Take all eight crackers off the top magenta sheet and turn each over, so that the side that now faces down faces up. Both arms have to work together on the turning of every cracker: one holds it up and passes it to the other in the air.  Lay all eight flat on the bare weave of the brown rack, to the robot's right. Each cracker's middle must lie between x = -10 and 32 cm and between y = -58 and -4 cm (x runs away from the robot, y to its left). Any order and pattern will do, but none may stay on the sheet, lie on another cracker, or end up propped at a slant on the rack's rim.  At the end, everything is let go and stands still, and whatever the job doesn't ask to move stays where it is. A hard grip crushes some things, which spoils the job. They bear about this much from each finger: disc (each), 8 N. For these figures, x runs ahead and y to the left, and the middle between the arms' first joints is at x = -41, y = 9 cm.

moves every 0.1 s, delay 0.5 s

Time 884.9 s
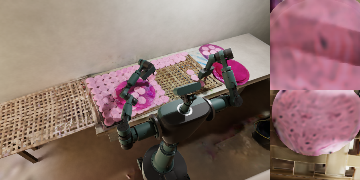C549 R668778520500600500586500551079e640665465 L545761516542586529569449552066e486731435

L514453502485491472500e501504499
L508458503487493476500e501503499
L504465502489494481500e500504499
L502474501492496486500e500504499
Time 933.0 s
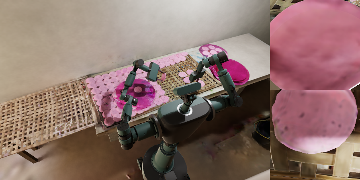C549 R646778511499600499586501551079e627665454 L569741502589545504520454587065e485736434

hold
hold
hold
hold
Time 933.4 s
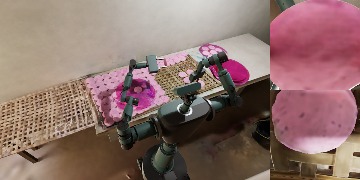C549 R646778511499600499586501551079e627665454 L569717517598498520481460590065e487739434

R488502499499500504500e502500503
R454504498494500516500e512499513
R415498496489499531500e526498527
R389477497486499544500e537499535
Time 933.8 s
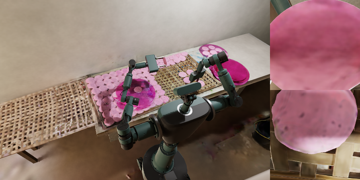C549 R646778511499600499586501551079e629664455 L568716518598496521479462590065e487739434

R380444504485500553500e546503540
R395408517487501558500e551507539
R427382528491502558500e554509535
R464378535495502552500e550511528
R493397533498503541500e540511520
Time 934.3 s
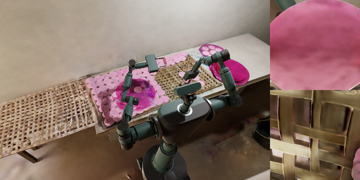C549 R619776510466593488579535550079e635664461 L568716518598496521479462590065e487739434

R506438522500502524500e524507511
R504477508501501509500e509503504
R502497502
hold
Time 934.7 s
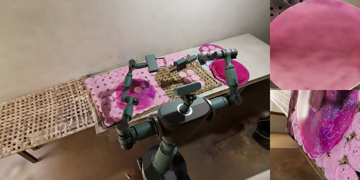C549 R580734518409534477524589539079e655667476 L568716518598496521479462590065e487739434

hold
hold
R484502491e491498498
R455509474500499500500e475495493
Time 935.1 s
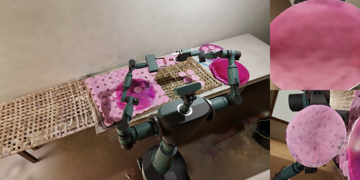C549 R581712527402504480496592538079e665669481 L568716518598496521479462590065e487739434

R452512469e473496492
R476506483e486498496
R495501497
hold
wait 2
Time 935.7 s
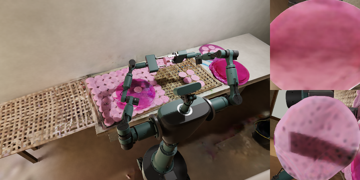C549 R567715518402504478495592538079e660668479 L568716518598496521479462590065e487739434

R500500500500499499495
R500500500500499500495
R500500500500500500495
R500500500500500500495
R500500500500500500495
R500500500500500500495
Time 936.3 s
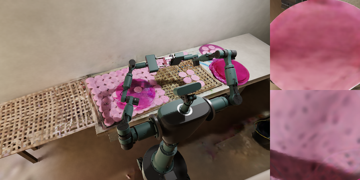C549 R566715517402504478496592539076e657668478 L568716518598496521479462590065e487739434

R500500500500500500495
R500500500500500500495
hold
hold
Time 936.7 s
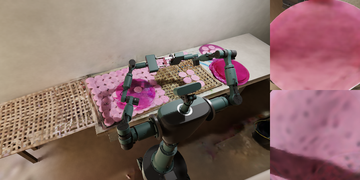C549 R566715517402504478496592539071e657668478 L568716518598496521479462590065e487739434

hold
hold
hold
hold
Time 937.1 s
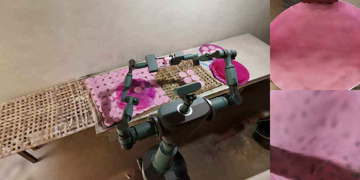C549 R566715517402505478496592539066e657668478 L568716518598496521479462590065e487739434

hold
L500500500501500500518
L500500500500500500518
L500500500500500500506
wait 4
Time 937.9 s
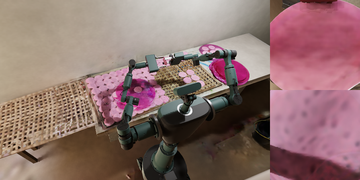C549 R566715517402505478496592539066e657668478 L568716518598496521479461590080e487739434

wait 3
R514499504e508500501
R540498509e522499503
R544498510e525499502
R522499506e513500501
R504500501
hold
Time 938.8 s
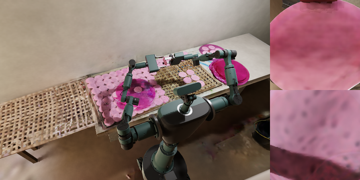C549 R568715518402504478496592539066e659668478 L568716518598496521479461590083e487739434

hold
hold
R499512500500499495500e495501500
R500546502499497481500e481506502
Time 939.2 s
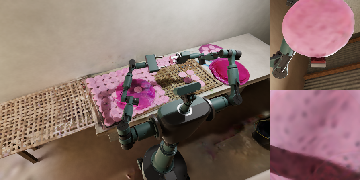C549 R579715521402504479496592538066e664668479 L568716518598496521479461590083e487739434

R506584507499496464500e465513504
R519610512501496450500e453520503
R536613519504497443500e446525501
R550599530510498441500e444530497
R552572539516498445500e448530493
R544544543519498453500e455529490
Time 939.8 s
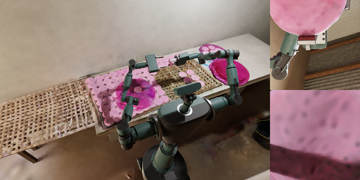C549 R580734522408531475521590537066e655671480 L568716518598496521479461590083e487739434

R529521536517498466500e466523490
R515507524512498480500e480513493
R504501509505499493500e493504497
hold
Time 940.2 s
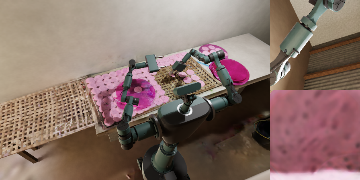C549 R597773532457588480576547544066e637680479 L568716518598496521479461590083e487739434

hold
hold
hold
R500508500e498504501
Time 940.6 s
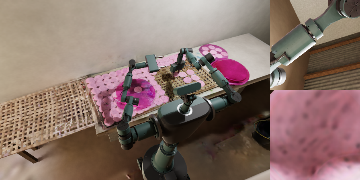C549 R607782544499600500586501551066e624689476 L568716518598496521479461590083e487739434

R500523500e496511503
R500525499e496512504
R500512499e498506502
R500502500
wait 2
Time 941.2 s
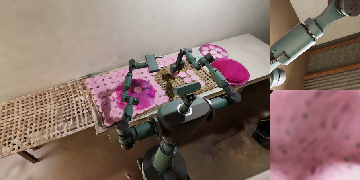C549 R607784545499600500586500551066e624690477 L568716518598496521479461590083e487739434

hold
L502506496502501504500e499500500
L506523486509505515500e497496501
L505545476517510528500e494490502
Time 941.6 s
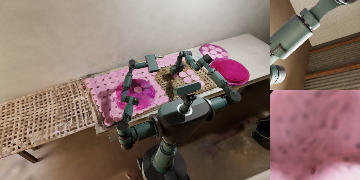C549 R608789545500600500586500551066e623692477 L568716518598496521479461590083e487739434

L496565469523516539500e492486503
L478580466525521547500e491483503
L454584468523525552500e490482502
L430577474520527554500e492480502
L413560481515526553500e492482501
L407539485509524549500e493482501
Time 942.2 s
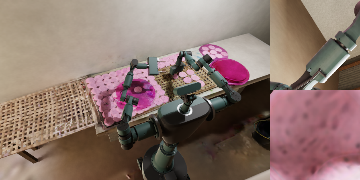C549 R608789545500600500586500551066e623692477 L570734508595530509512439578083e485735434

L414519489505520542500e494485500
L432506492502514532500e496489500
L461500495500507519500e498493500
L486499499500502507500e500497500
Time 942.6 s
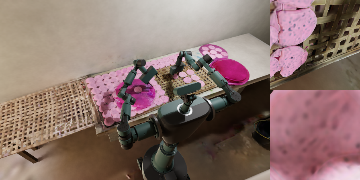C549 R608789545500600500586500551066e623692477 L547764497554584498576452544083e482729435

L498499500
hold
hold
hold
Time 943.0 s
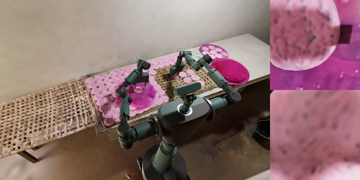C549 R608789545500600500586500551066e623692477 L514772493501600497598500518083e479724435

L499509501e495504499
L499525501502500499500e486512498
L499529499e483515498
L499516498e492507499
L500504499
hold
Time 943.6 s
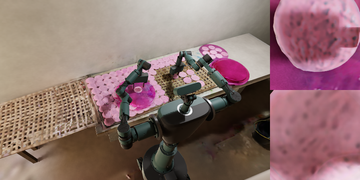C549 R608789545500600500586500551066e623692477 L512773493497600498599504517083e478724435

hold
hold
R500500500500500500514 L500500500500500500495
R500500500500500500514 L500500500500500500495
